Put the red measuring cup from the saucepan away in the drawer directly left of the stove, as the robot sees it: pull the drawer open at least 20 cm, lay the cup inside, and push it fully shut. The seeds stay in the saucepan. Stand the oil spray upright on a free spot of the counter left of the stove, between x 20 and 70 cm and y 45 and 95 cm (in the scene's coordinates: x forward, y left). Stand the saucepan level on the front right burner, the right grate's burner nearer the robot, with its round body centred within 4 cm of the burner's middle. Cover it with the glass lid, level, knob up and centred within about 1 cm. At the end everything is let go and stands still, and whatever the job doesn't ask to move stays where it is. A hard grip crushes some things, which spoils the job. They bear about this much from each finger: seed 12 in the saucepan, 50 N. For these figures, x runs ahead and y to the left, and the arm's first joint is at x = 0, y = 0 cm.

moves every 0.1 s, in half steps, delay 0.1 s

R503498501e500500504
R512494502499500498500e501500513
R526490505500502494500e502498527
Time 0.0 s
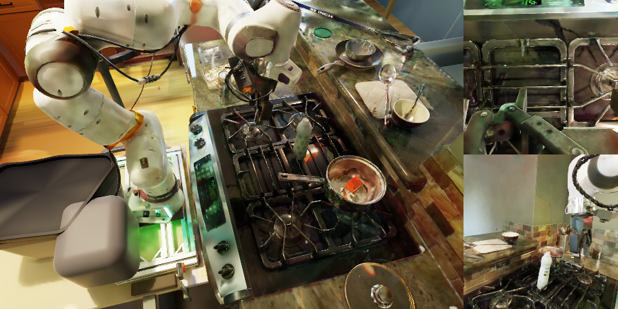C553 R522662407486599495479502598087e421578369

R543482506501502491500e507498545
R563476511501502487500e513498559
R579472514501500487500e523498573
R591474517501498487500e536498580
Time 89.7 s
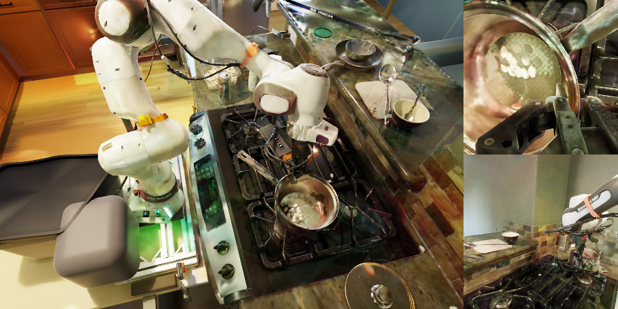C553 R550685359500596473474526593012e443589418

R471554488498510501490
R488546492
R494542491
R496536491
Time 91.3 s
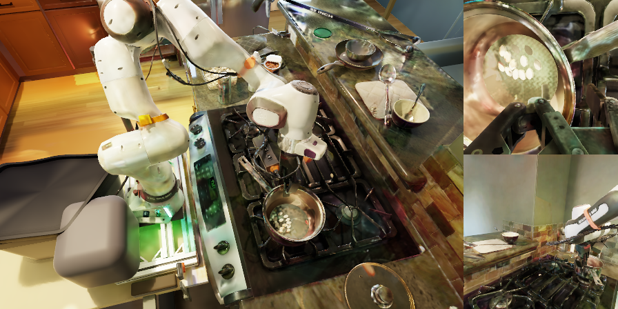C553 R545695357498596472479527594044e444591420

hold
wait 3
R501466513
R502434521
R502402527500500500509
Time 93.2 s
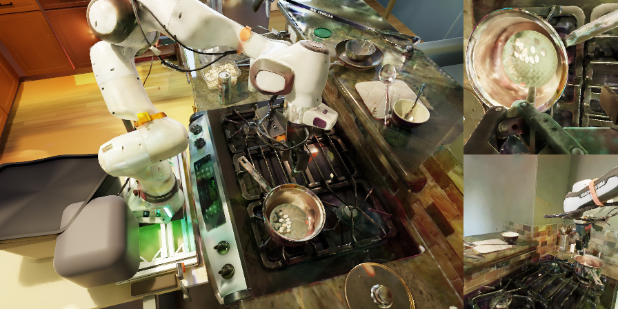C553 R546670361498596472478527594070e436593423

R499498503
hold
hold
hold
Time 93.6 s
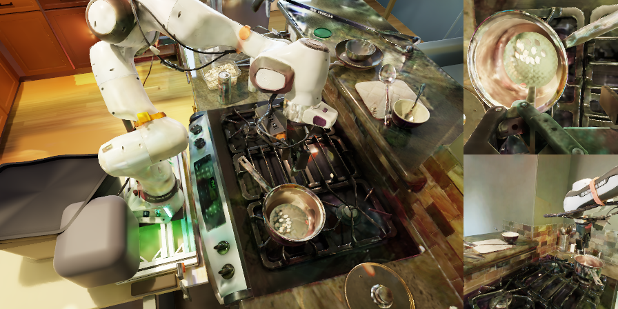C553 R546669361498596472479527594070e436593423

hold
hold
hold
R503498503e501494493
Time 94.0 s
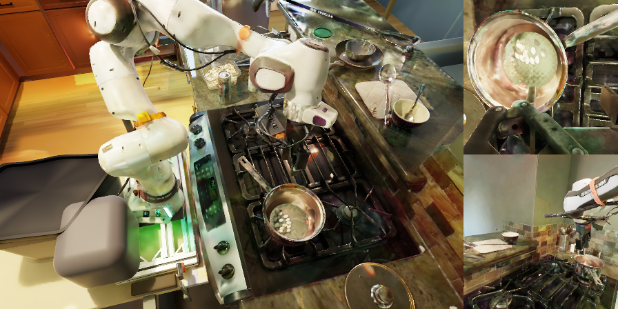C553 R546669361498596472479527594070e436593423

R516488507506498498500e504486483
R534474514509498494500e509472464
R556456521516498491500e519456439
R578438523522500489500e530438408
R596426520529502486500e544424379
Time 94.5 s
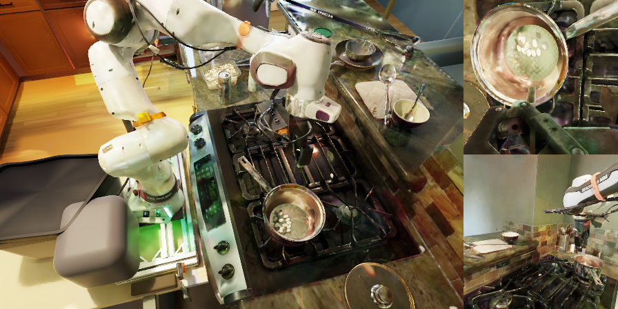C553 R551663363502596473480527594070e437590418

R613418507535504486500e559418351
R625418489540508486500e575418328
R637424467542512487500e593428308
R646436439543516489500e611442292
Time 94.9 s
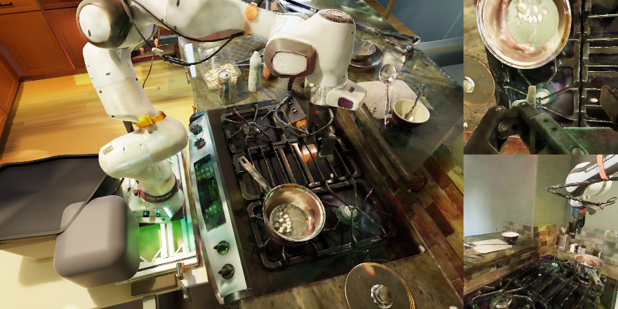C553 R563650362510598483485519597070e441583405

R653456413544522491500e625464284
R656482388543528494500e639490283
R655514365540532497500e650516287
R653550348535536501500e659544299
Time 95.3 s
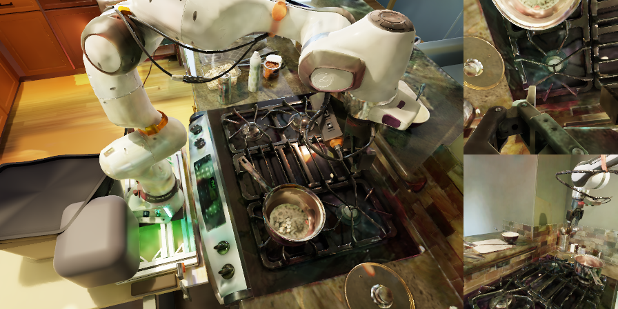C553 R581642347517599497499503600070e454577380

R646586338528540506500e664572314
R635616336523542510500e663594331
R621640340518542512500e659614353
R607658347512540514500e650628375
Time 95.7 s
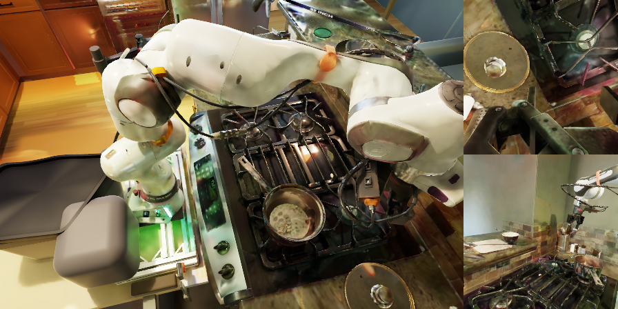C553 R598653320515599504521493597070e474584355

R590668358508538514500e638638397
R575668375502534516500e624640418
R558660393500530515500e608636437
R546642410497526514500e593628452
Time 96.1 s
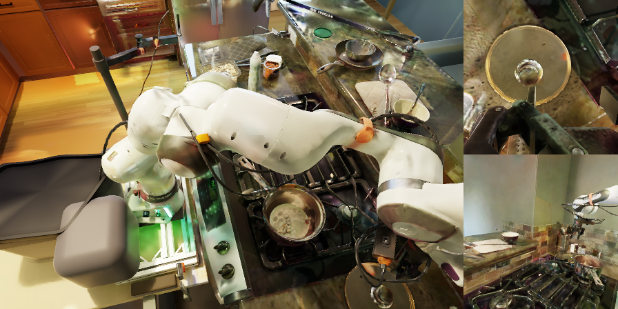C553 R606679297507600504541493591070e491600340

R536620429494520513500e575614468
R531592449495516509500e560594478
R526560468496510506500e542570487
R523530487499506503500e528546495
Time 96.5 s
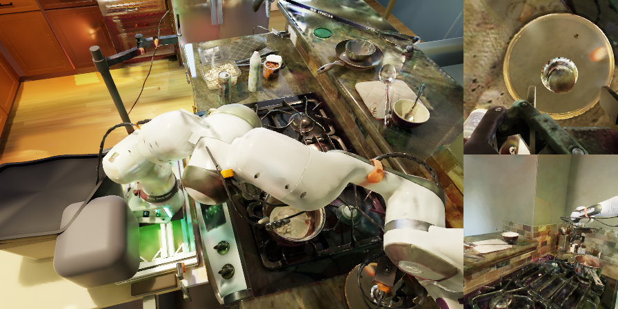C553 R609697286500600501551499586070e500614334

R520512496
R517502500
R514502503
R512506504
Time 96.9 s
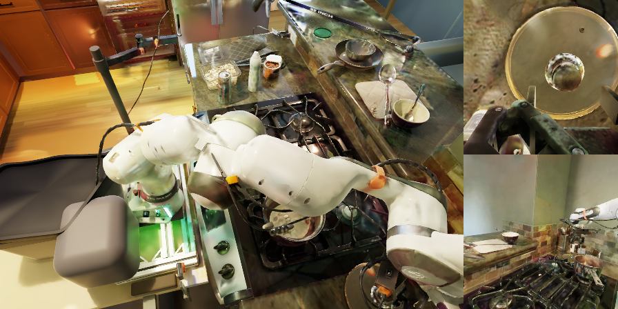C553 R610699284499600500553500585070e502617333

R510508504
R510510504
R508508503
R505504502
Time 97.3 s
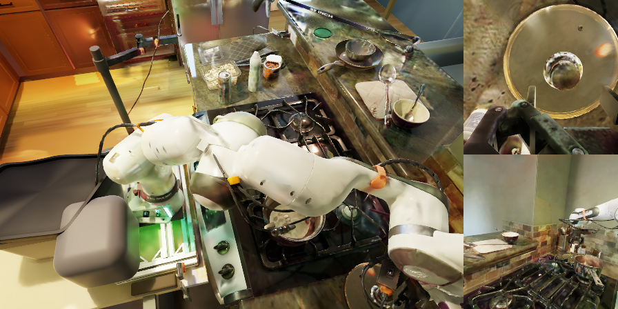C553 R611700285499600500553500585070e503618334

hold
hold
R498496501
hold
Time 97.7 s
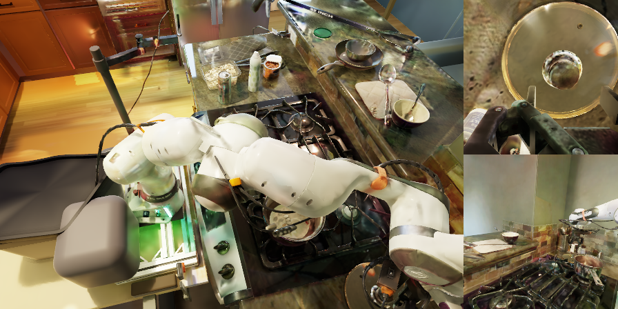C553 R612700284499600500553500585070e504619334

hold
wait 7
R497528503
R497558508
R497572510
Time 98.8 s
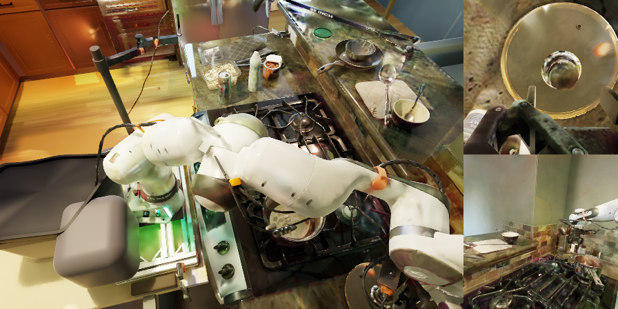C553 R611701285499600501553500585070e504620333

R502584506
R507586501
R508570499
R509554496
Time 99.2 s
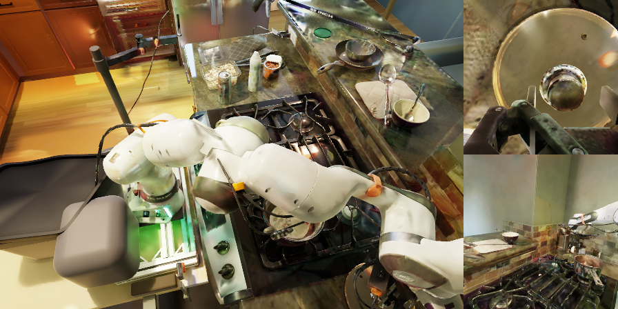C553 R610712287497600502553500585070e504621333

R511532496496500495500
R511516496496500495500
R511508496496500495460
R511504496496500495460
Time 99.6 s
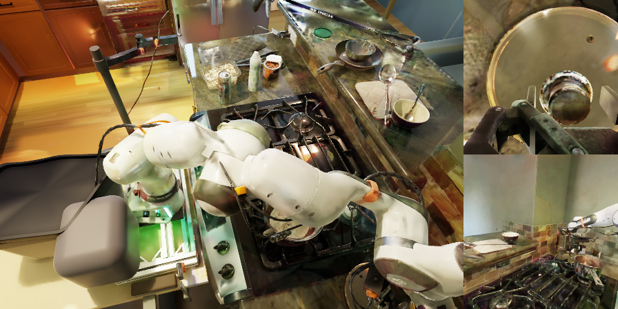C553 R610717287498600502553499585066e505623332

R510506494496500495460
R507506495497500497460
R503504497497500499460
R501504497497500499460
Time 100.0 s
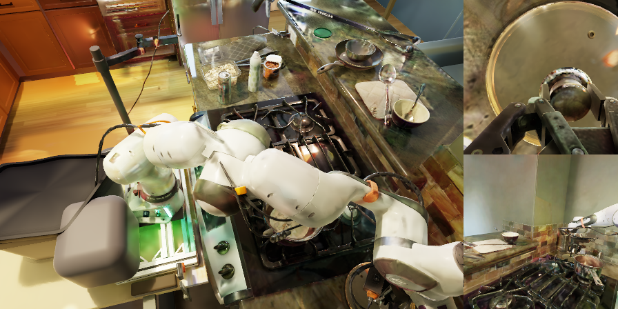C553 R611717286499600501553499585044e505623332

R501504497497500499460
R499504498498500501460
R498504501
R496504501
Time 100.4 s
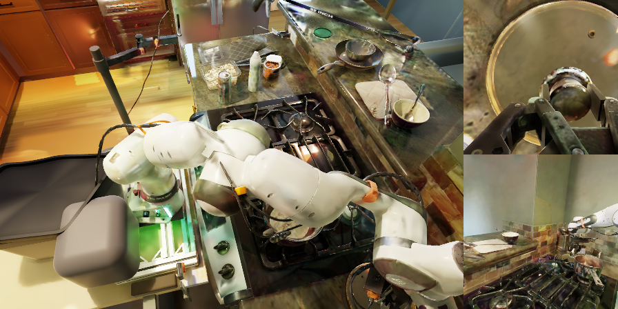C553 R612717286500600501552499585044e505623332

R496504501
R496504501
R496486501
R496468501
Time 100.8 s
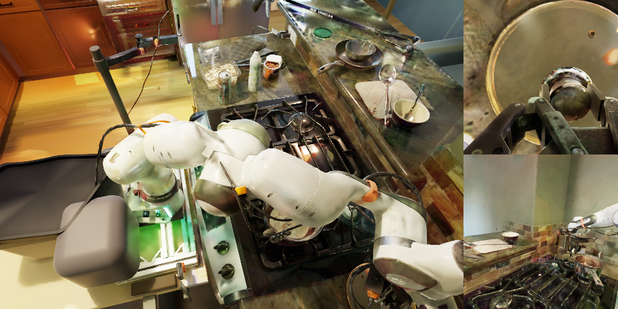C553 R612717286500600500552500585044e505623332

R496438501
R496410501
R493366505
R494328507
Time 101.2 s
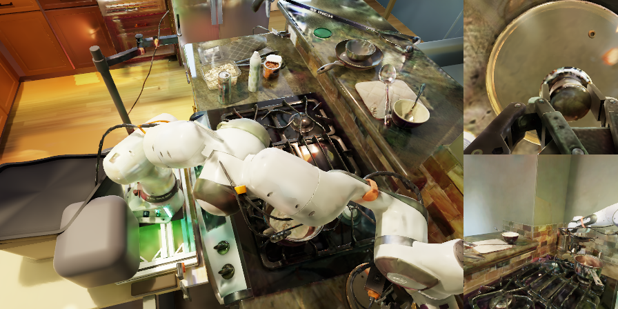C553 R611714286499600500552501585044e504621333

R497350508
R482348520
R467352535
R444352555
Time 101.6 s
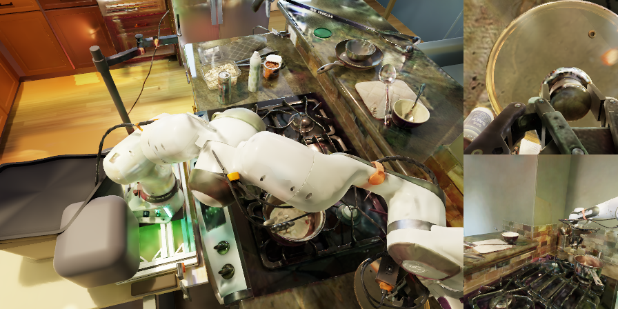C553 R610697286499600498552502585044e502615335

R424348569506502500490
R432380562506502500490
R444414548506502500490
R462448535506500500490
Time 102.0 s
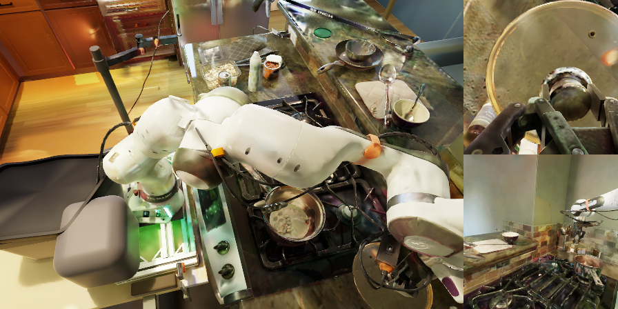C553 R604680292499600497552503585044e495604339

R477468524508500499490
R488474518508502499490
R495470515507502497490
R498466512505500496490
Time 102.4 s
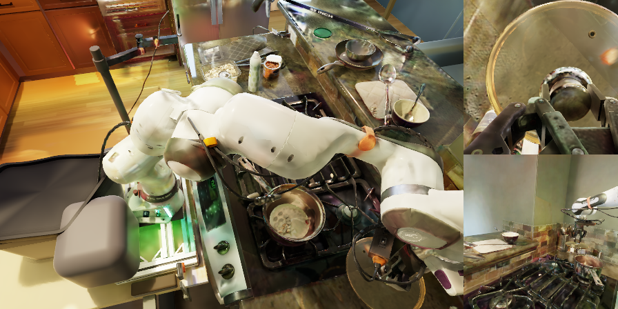C553 R601680293498600498553502585044e492600341

R497470510
R495480509
R495492504
hold
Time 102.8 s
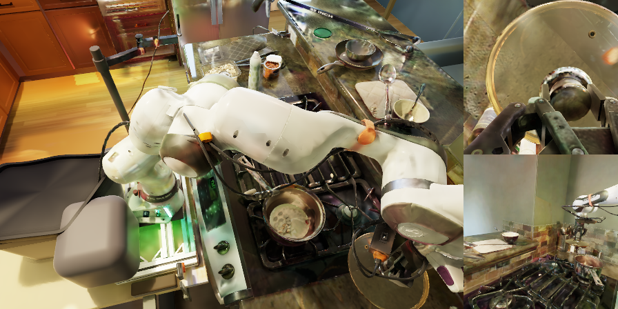C553 R601675295500600499554500584044e491599341

R501508497
R501508497
R503506497
R505502496
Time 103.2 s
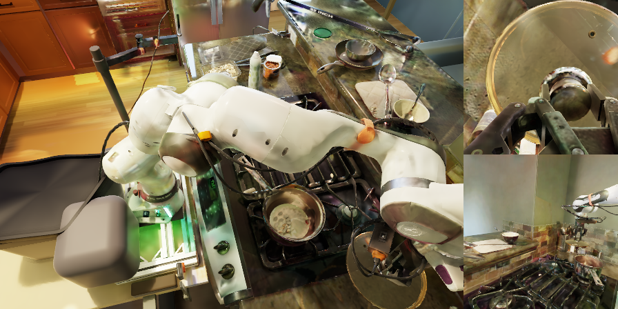C553 R600676295499600500553501585044e491599341

R507502495
R507500497
R507500497
R507502497
R507500497
R505498502e503502501
R498494516e494490511
R484484536500498500490e480472525
R465476564498496501490e462450545
